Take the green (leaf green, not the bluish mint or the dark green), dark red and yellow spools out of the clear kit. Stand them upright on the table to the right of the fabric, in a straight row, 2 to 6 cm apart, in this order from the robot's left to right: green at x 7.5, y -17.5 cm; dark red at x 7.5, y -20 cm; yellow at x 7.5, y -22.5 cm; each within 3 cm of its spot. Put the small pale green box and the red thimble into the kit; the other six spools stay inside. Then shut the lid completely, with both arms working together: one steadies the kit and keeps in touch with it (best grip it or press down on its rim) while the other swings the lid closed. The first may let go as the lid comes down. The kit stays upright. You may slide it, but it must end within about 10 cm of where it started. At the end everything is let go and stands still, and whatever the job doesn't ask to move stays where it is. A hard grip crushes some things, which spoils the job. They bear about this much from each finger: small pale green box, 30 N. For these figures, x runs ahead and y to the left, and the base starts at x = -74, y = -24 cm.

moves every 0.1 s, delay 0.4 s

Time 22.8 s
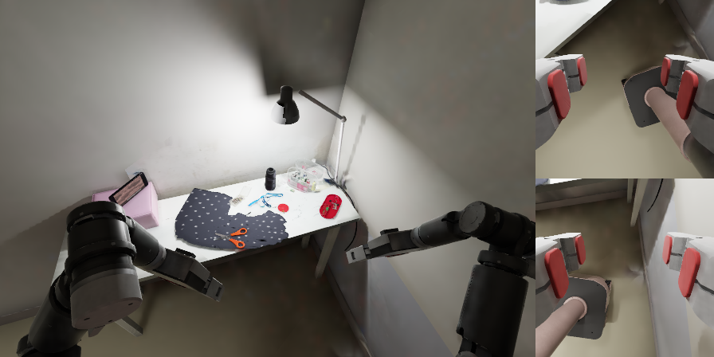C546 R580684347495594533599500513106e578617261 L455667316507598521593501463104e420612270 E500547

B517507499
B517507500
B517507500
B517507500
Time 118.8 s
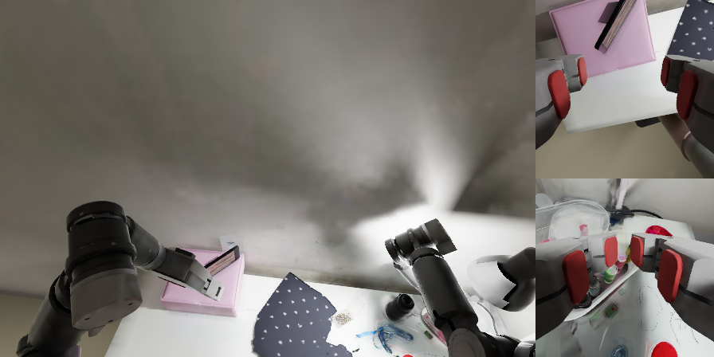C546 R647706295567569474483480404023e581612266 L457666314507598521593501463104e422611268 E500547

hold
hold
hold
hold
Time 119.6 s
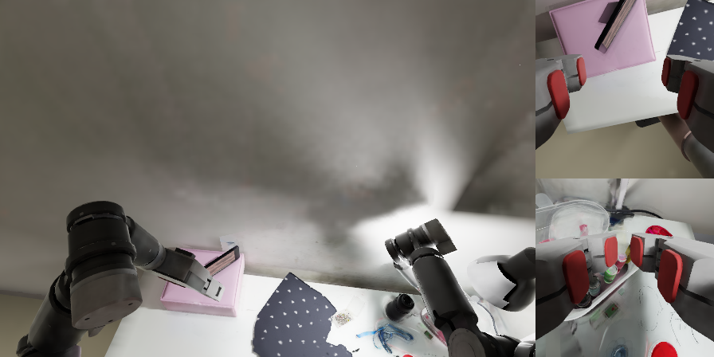C546 R647706295567569474483480404023e581612266 L457666314507598521593501463105e422611268 E500547

hold
hold
hold
hold
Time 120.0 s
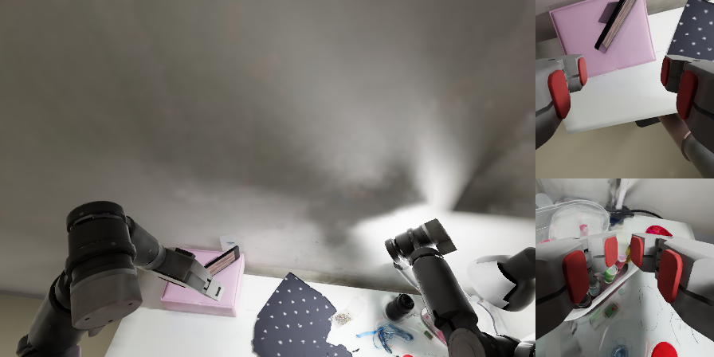C546 R647706295567569474483480404023e581612266 L457666314507598521593501463104e422611268 E500547

hold
hold
hold
hold
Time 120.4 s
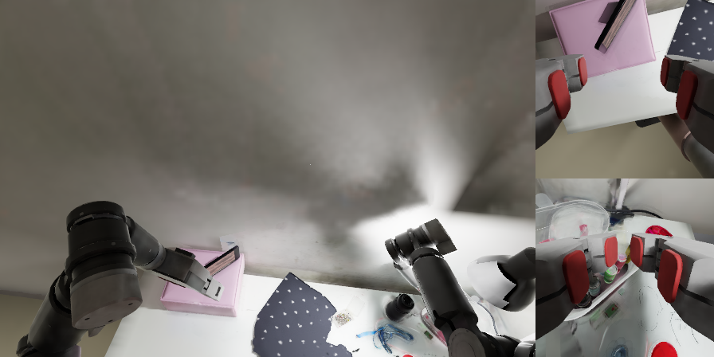C546 R647706295567569474483480404023e581612266 L457666314507598521593501463105e422611268 E500547

hold
hold
hold
hold
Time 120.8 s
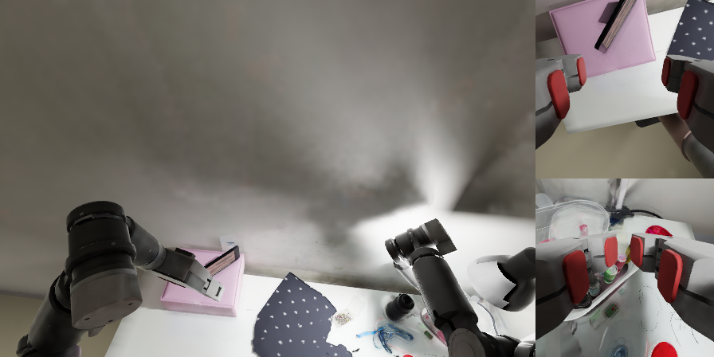C546 R647706295567569474483480404023e581612266 L457666314507598521593501463105e422611268 E500547

hold
hold
hold
hold
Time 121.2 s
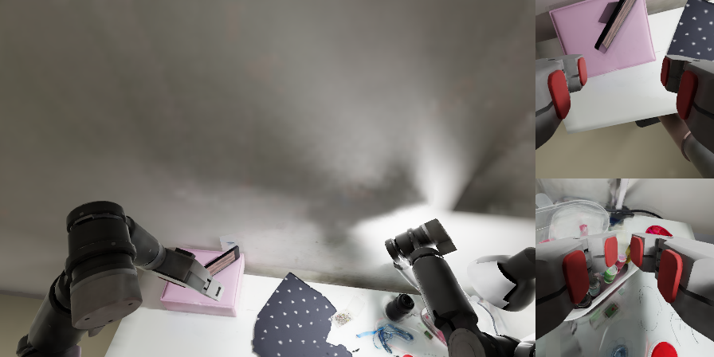C546 R647706295567569474483480404023e581612266 L457666314507598521593501463104e422611268 E500547

hold
hold
hold
hold
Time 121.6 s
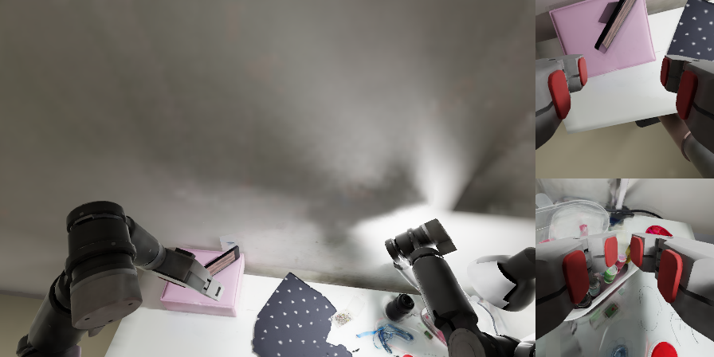C546 R647706295567569474483480404023e581612266 L457666314507598521593501463105e422611268 E500547

hold
hold
hold
hold
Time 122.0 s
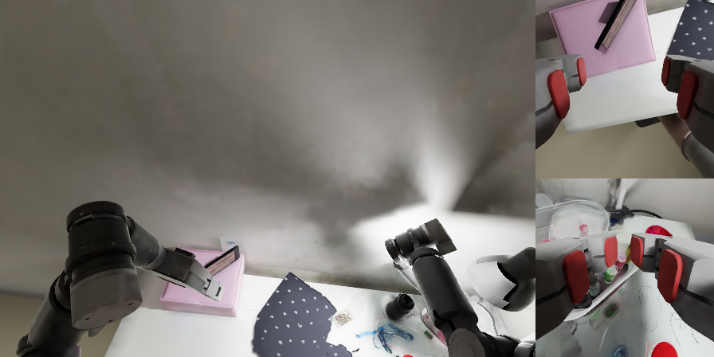C546 R647706295567569474483480404023e581612266 L457666314507598521593501463106e422611268 E500547

hold
hold
hold
hold
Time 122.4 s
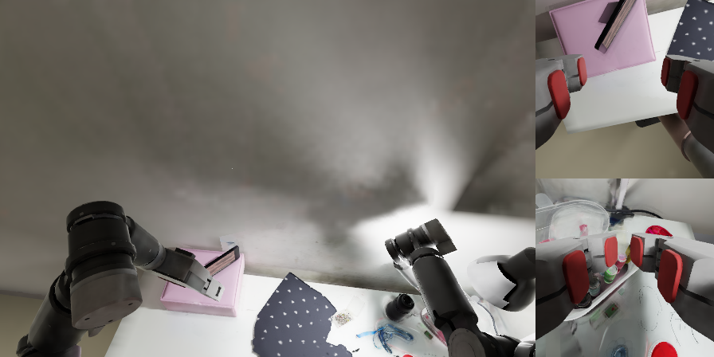C546 R647706295567569474483480404023e581612266 L457666314507598521593501463105e422611268 E500547

hold
hold
hold
hold
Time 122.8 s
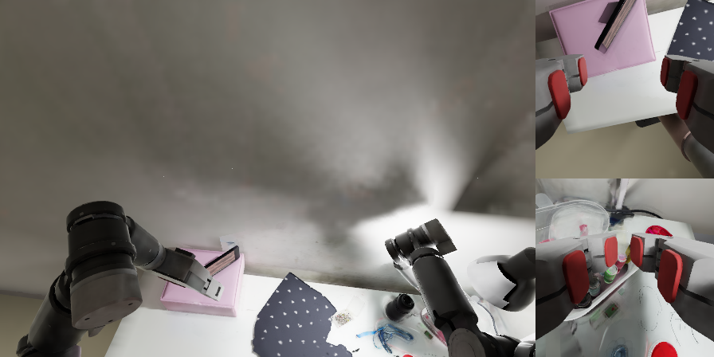C546 R647706295567569474483480404023e581612266 L457666314507598521593501463105e422611268 E500547

hold
hold
hold
hold
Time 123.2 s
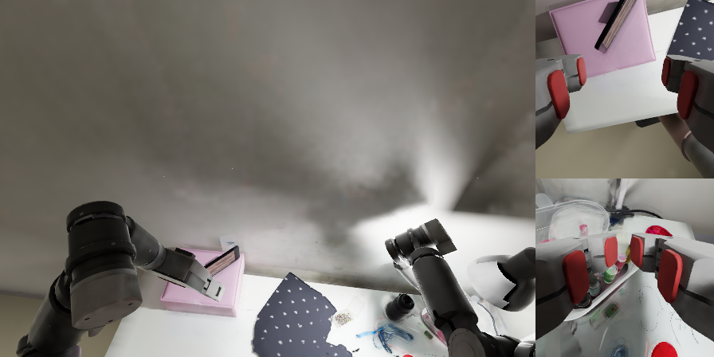C546 R647706295567569474483480404023e581612266 L457666314507598521593501463105e422611268 E500547

hold
hold
hold
hold
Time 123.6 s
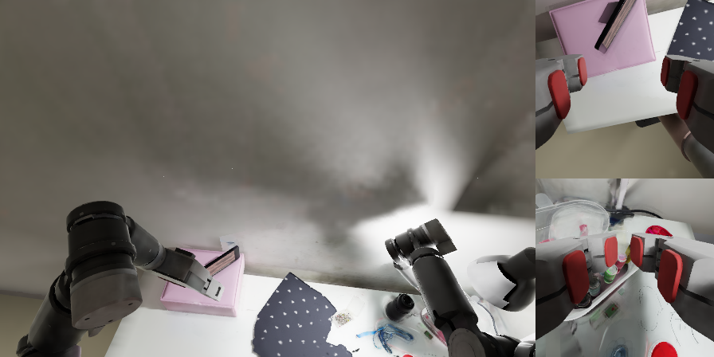C546 R647706295567569474483480404023e581612266 L457666314507598521593501463104e422611268 E500547

hold
hold
hold
hold
